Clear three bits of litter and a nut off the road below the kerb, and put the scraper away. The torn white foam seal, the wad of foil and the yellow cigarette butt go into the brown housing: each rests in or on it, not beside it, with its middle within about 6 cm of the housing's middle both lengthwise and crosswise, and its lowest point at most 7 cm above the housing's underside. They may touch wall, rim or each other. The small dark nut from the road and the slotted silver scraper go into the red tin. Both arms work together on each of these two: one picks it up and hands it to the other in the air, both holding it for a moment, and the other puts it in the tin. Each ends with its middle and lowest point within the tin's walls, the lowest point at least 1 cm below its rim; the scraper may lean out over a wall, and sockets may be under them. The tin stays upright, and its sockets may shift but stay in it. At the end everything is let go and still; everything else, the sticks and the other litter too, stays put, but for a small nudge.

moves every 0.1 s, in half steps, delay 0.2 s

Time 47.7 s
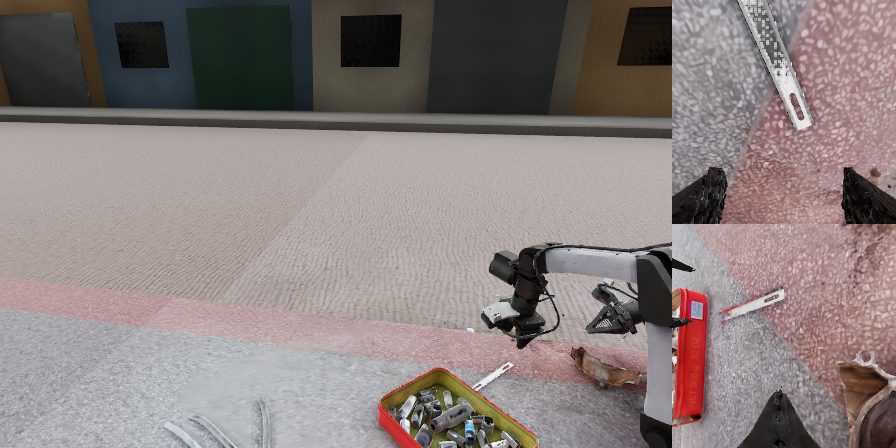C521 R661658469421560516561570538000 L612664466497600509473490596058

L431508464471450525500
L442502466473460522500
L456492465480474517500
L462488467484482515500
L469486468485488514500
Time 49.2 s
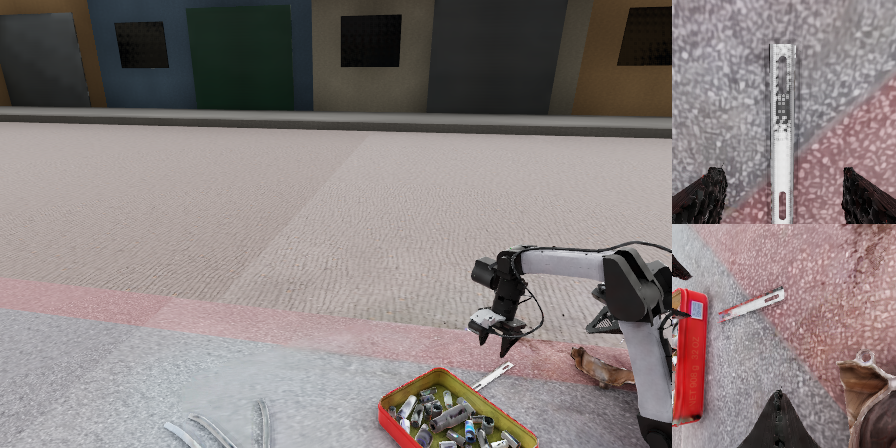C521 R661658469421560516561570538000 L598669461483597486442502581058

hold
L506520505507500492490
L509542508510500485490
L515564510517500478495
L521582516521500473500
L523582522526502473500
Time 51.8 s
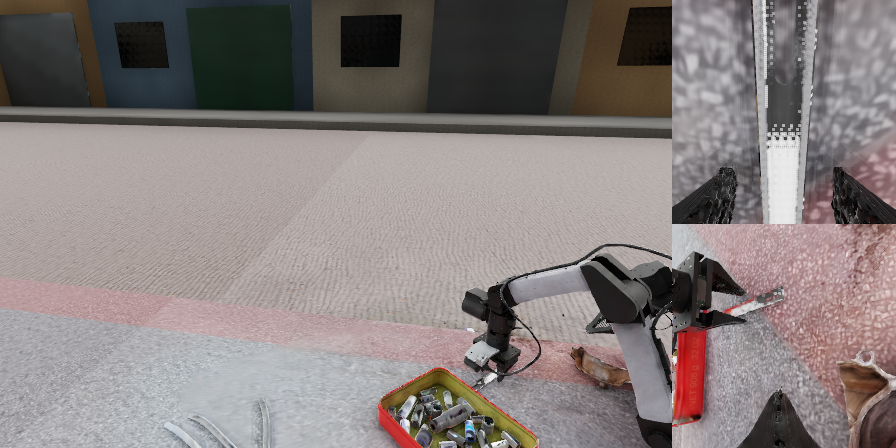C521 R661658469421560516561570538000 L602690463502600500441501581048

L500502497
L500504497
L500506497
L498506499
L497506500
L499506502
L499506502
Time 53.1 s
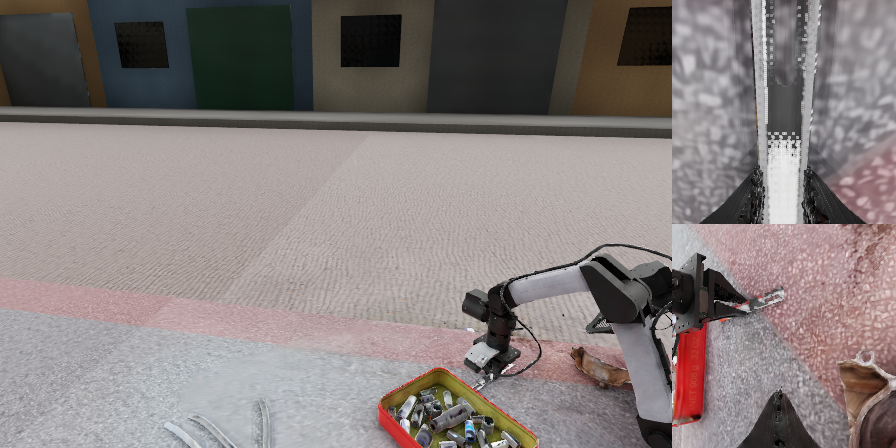C521 R661658469421560516561570538000 L602691463501600501441500581021

L498506499498500499480
L500506500
L500506500
L500504500
L498504499
L500506500
L500506500
L500504500
L500504500
L500506500
L500506500
L500504500
L500506500
L500504500
L505494497500512500490
L511484496499526502490
L528480492499546502490
L546474490499564502490
L565476483499578502490
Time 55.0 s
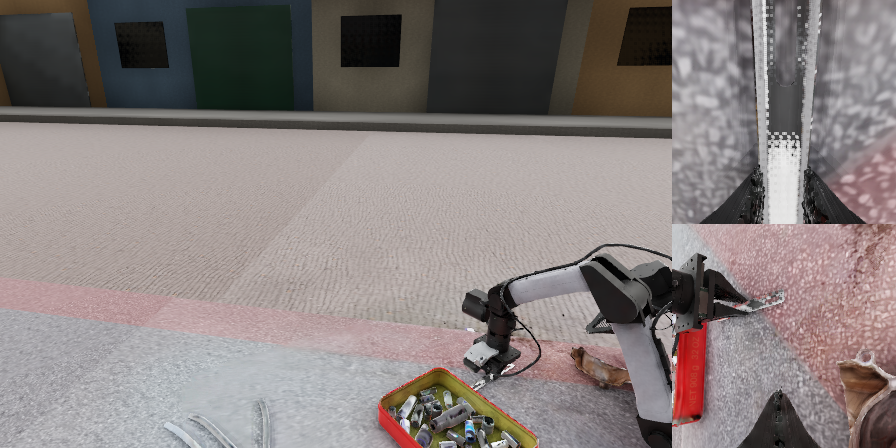C521 R661658469421560516561570538000 L602691463502600501446500584021

L581476480499588502490
L588476481499594502490
L588476484502598501490
L586476487503598503490
L583476487505598504490
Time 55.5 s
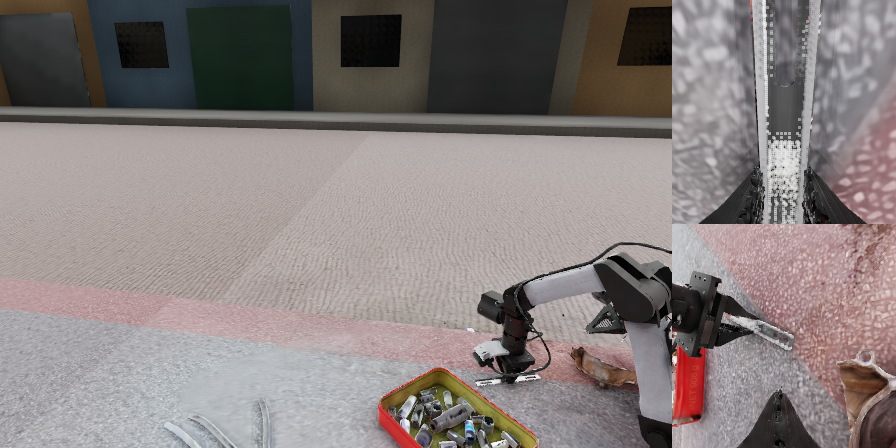C521 R661658469421560516561570538000 L613691459502600498489502599021

L579476489506592502490
L573476492506588502490
L559478496506574502490
L549480498507564501490
L537484500509544502490
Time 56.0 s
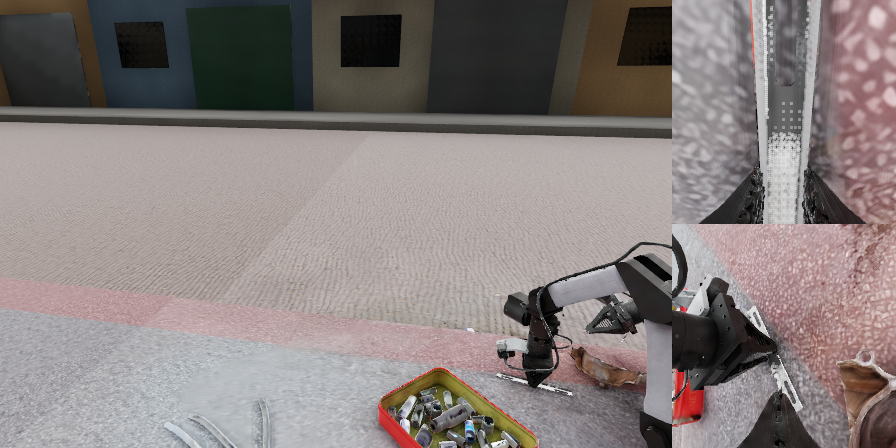C521 R661658469421560516561570538000 L627691456502600496543503590021

L531488498507528501490
L530494499507518501490
L528500498504512501490
L525500498503508500490
L524500497503506500490
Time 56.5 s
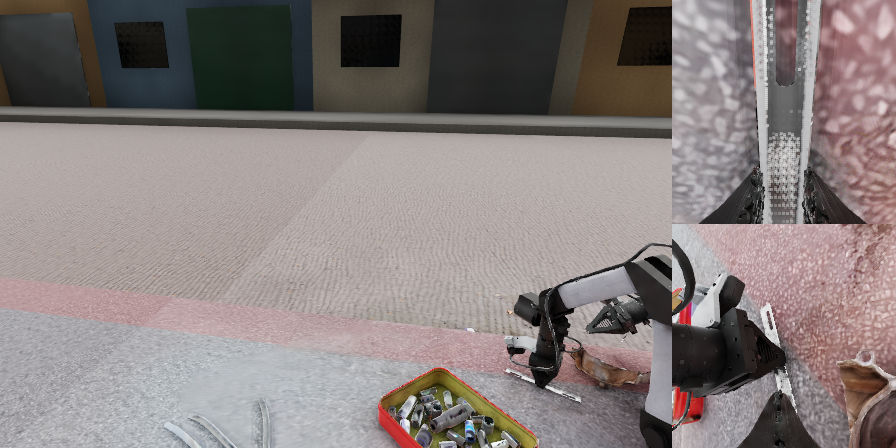C521 R661658469421560516561570538000 L631691456500600498561501580021

L521500497501506498520
L521500497501506498520
L521500497501506498517
L523500498501506498500
L523500498501506498500
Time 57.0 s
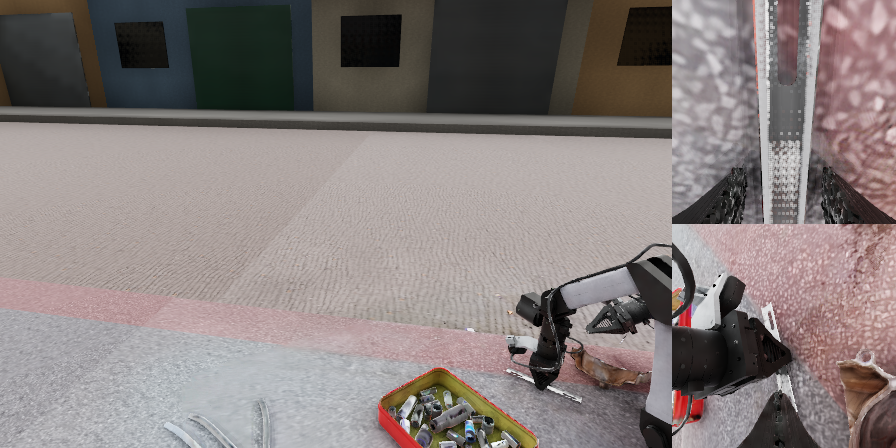C521 R661658469421560516561570538000 L631691456499600499561501579039

L521500497501506498500
L521500497500506497500
L521500497500506497500
L520472496500506497500
L518446494500506497500
L500412484504510495491
L480380477511514496491
R487502494504496490540 L439362466525522495495
R474504488506492481540 L410362446531528492500
R452506477510484467540 L401376431532536491500
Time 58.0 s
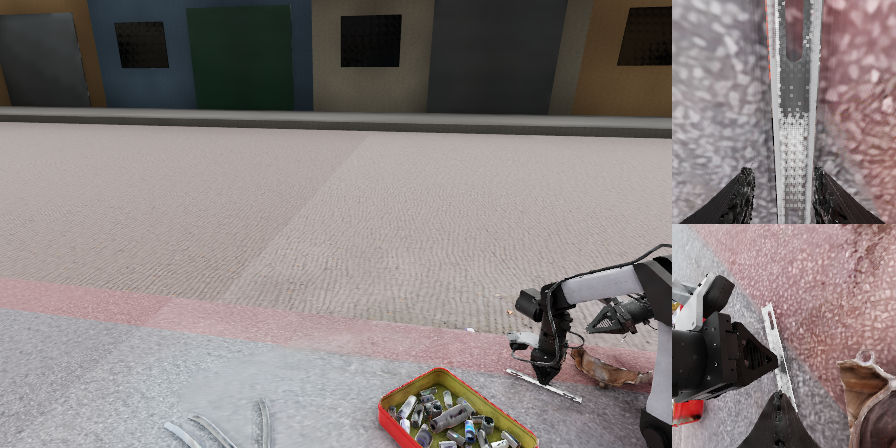C521 R661658469421560516561570538007 L630684453502600499564499577031

R443520472515476455519 L408386429532544491500
R441536467520472440511 L429394441531548492500
R444544467524470433500 L443400453531548492500
R448550465526468427500 L467422468523542491500
R457554468527468423500 L486442477519536490500
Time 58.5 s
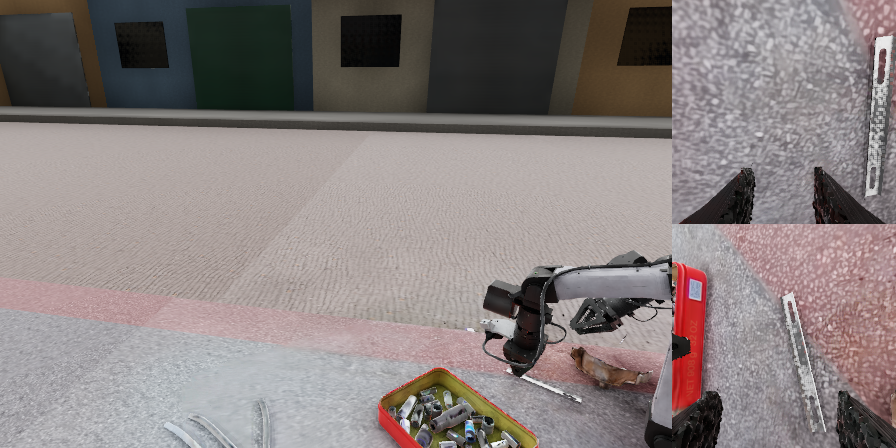C521 R649654465428569510565561546057 L607668441507599514570485570031

R474566475528468421500 L506456490514526493500
R490576481528468419500 L517460499511518496500
R519590490527470423500 L520464504510512498500
R535594499526474427500 L516466506508508499500
R551588505521478436500 L512466505507504501500
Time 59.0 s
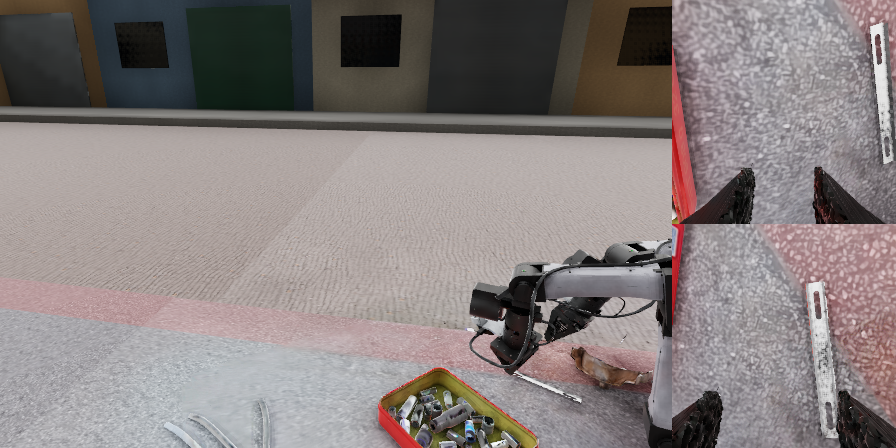C521 R629656456454589508568529567057 L600661435514597521580476556031

R547574509519482448500 L510466506507504501500
R545558510516488461500 L509470505
R537546509513492469500 L507478504
R529538506510494477500 L507484501
R523536507509496481500 L503486500
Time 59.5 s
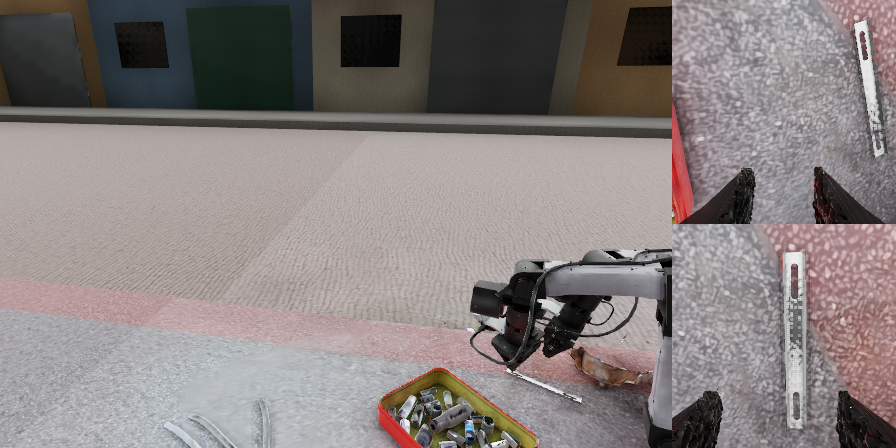C521 R631664455475596511565508575057 L601659436516596523581474553031

R520538507509496481500 L500488500
R520538507509496481500 L499492502
R516534506507498482500
R513522503505498488500
R506506502
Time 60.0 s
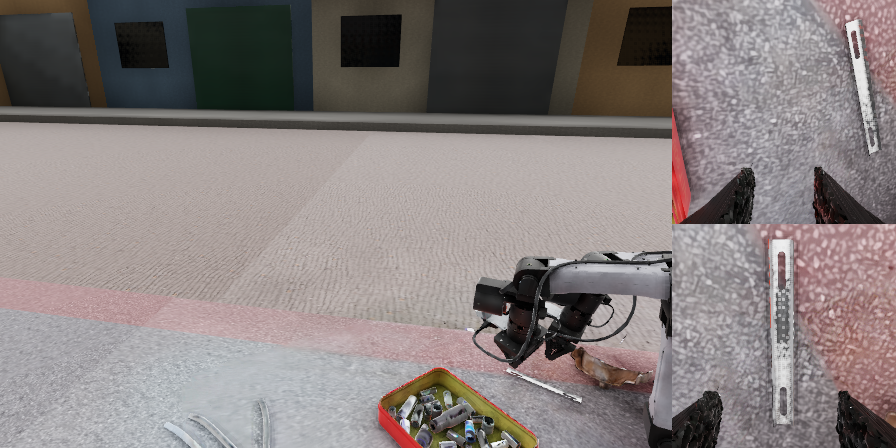C521 R633667456481597513564502576057 L601657436516596524581474552031

R502496501
R500494500
R498494499
R498496499
R498496499
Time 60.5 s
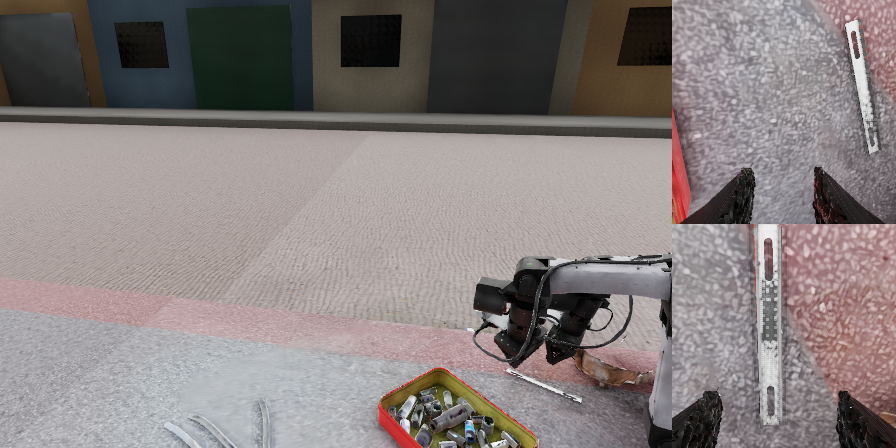C521 R634669456485598515564498577057 L601657436516596524581474552031

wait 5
R501518493494500498491
R505540488489500491490
R507562482482498484494
R510584477477498478500
R512594476477498475500
R514586475477496475500
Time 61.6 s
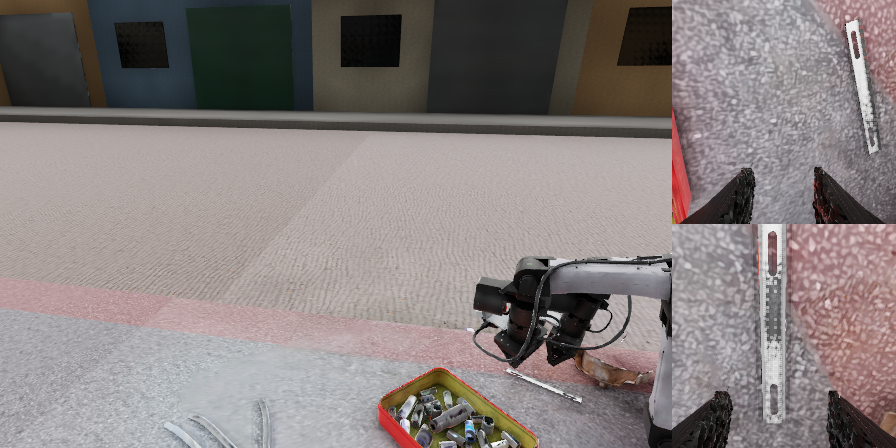C521 R634672455487598512563499577048 L601657436516596524581474552031

R514568481482498481500
R510556485485498487500
R511548491488500492500
R510550495491500492500
R510550498492500493500
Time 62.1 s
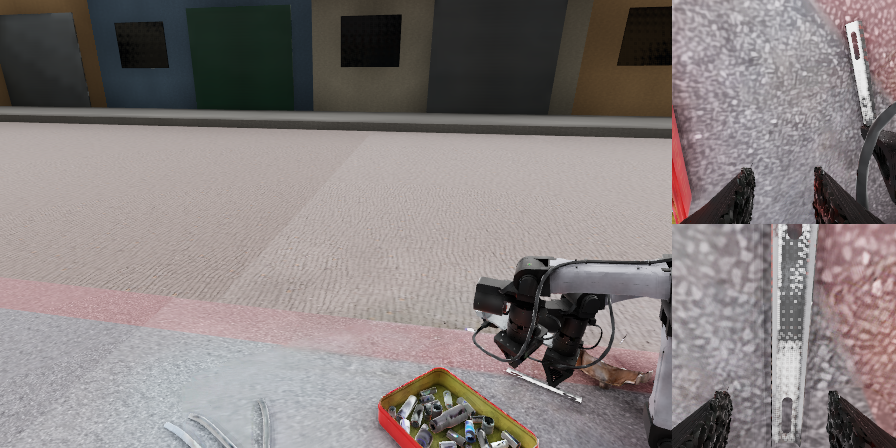C521 R635683451496600504562499579048 L601657436516596524581474552031

R504542498493500496500
R504540498493500496500
R504532498493500496500
R504528498493500496500
R506528500494500495500
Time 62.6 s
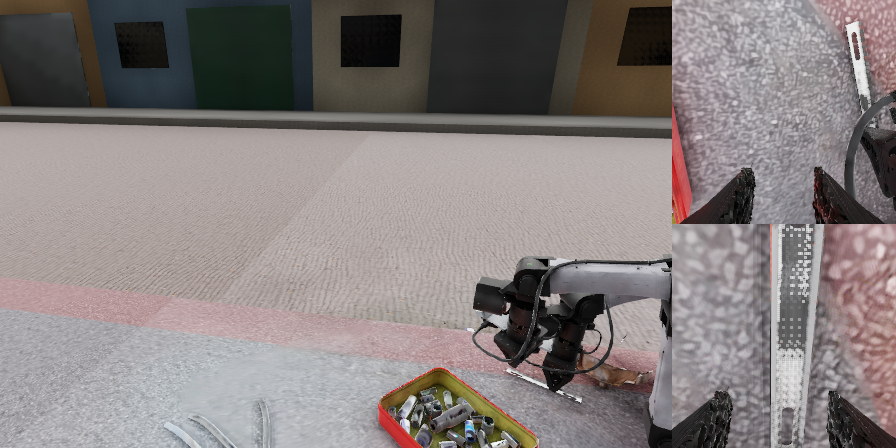C521 R636687451497600504562499579048 L601657436515596524581474552031

R508528499494502495500
R508528499494502495500
R507528501494502495500
R503520503
R502512504
R502506504
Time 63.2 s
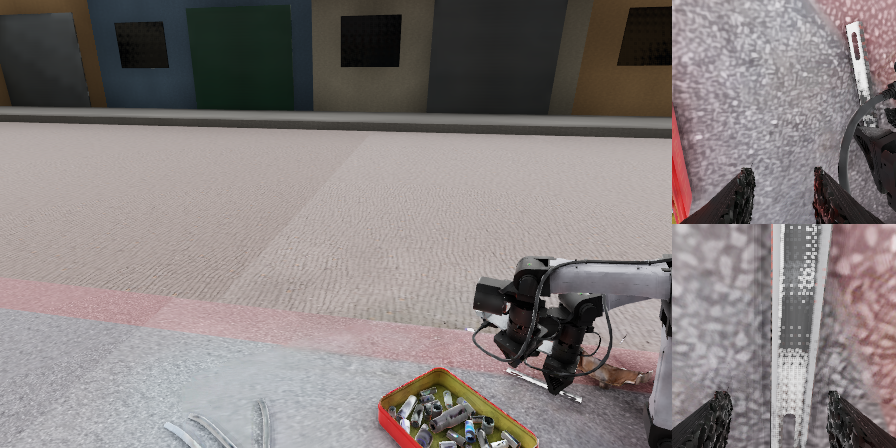C521 R636689450499600502562500579048 L601657436515596524581474552031

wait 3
R500502500
R500504500
R500506500
R500508500
R500508500
R501510498
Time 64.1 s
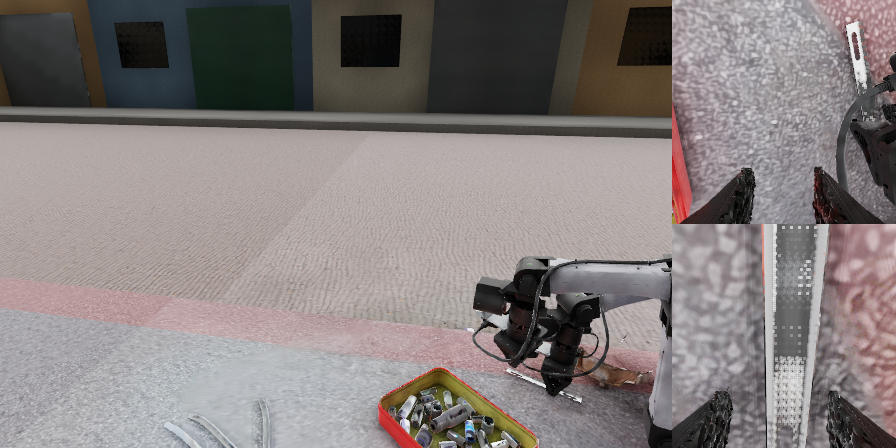C521 R636690451499600501562500578048 L601657436515596524581474552031

R500506500500500500460
R501504498500500500460
R500504497500500500473
R500504497500500500479
R500502497500500500479
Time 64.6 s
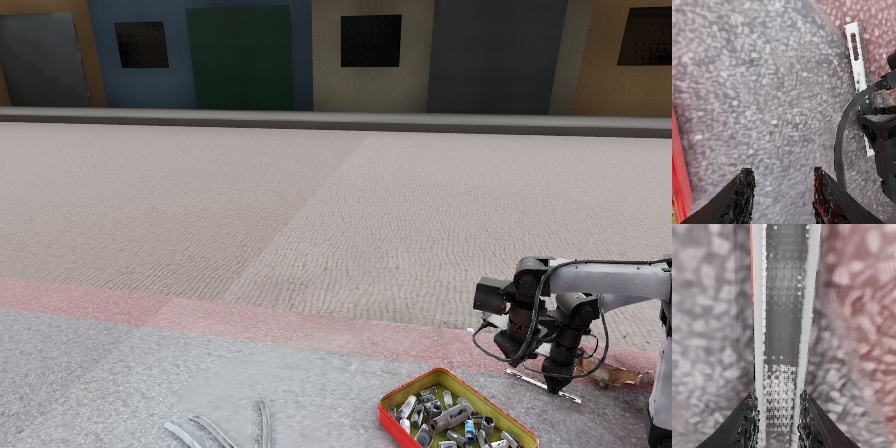C521 R636691451499600501562500578021 L601657436515596524581474552031

R500502497500500500479
R510480498 L515496510501500496500
R517456499 L529492522502500491500
R533418499 L548488536503500487500
R545382500 L566482549506500481500
R562350511496502505490 L585474560509500474500
R568330522492504512490 L598468564509498468500
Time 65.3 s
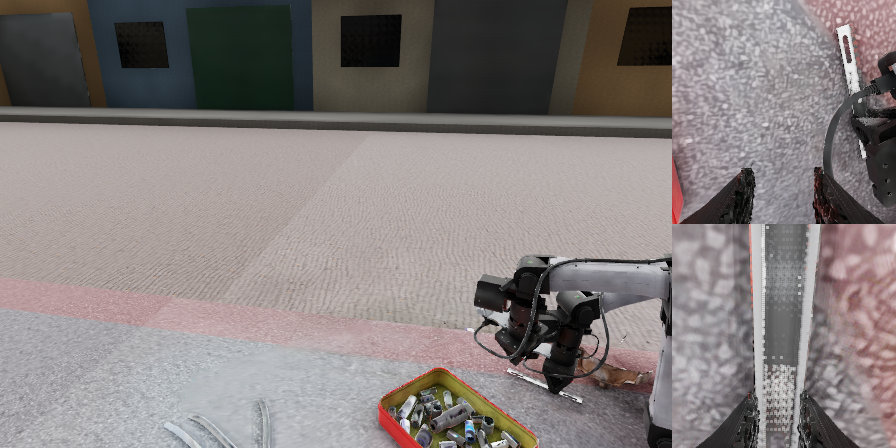C521 R638691451501600501562499578021 L604657439517596524582473551031

R567348529482510524490 L607462569512498465500
R556380533473516535490 L610456571511498462500
R545412531465520544490 L610452571513496464500
R520424525463522555490 L609450573511496462500
R507424525462522562490 L610454571511496462500
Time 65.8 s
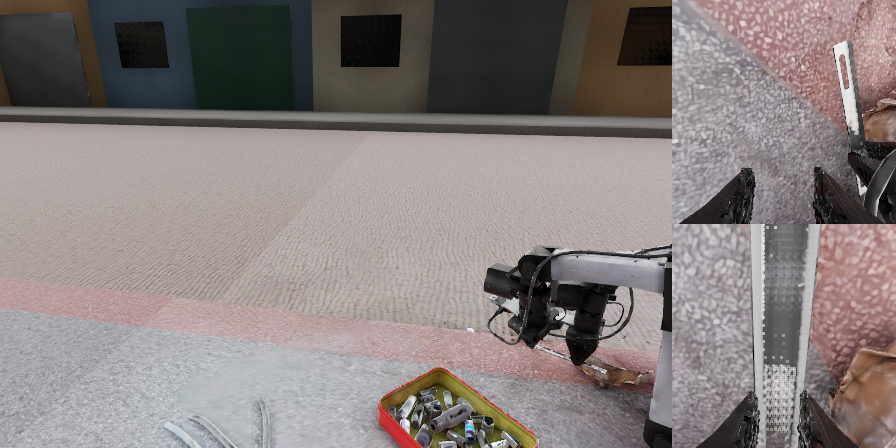C521 R652672456495600492567509573021 L620654453531591527579459546031

R499418526461522567490 L607454572513494461500
R494416529462520568490 L600468568511494462500
R492416528464520566490 L588480566513494464500
R489420522469518560490 L572498557512496468500
R488420516473514556490 L562514548511496469500
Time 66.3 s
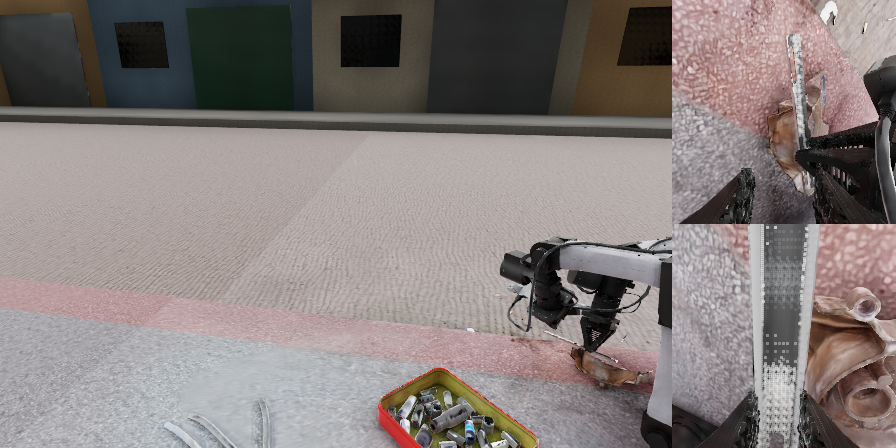C521 R662669464469591472573541555021 L639649466548582531571443543031

R482422511479510548490 L548520536507496474500
R482426508485508542490 L539520531506496478500
R480432504491504535490 L524512524506498484500
R482436500495502527490 L518508516503498487500
R482440500499500523490 L512504510504500490500
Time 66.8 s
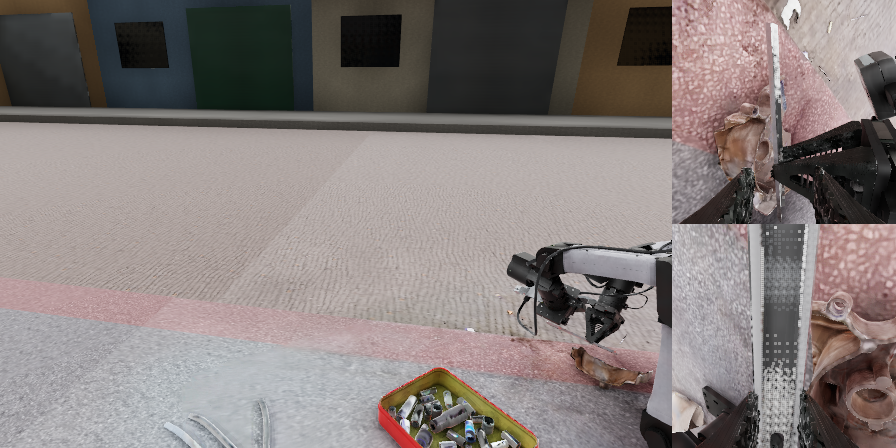C521 R664666467450578463568562539021 L649652472556575534563434542031

R484442500500500521490 L513504506502500489500
R486444501501500520490 L515506505501500490500
R487446502503502518490 L515506505501500490500
R489452504503502515490 L510504504499502492500
R490466502501500511490 L507502504500502494500
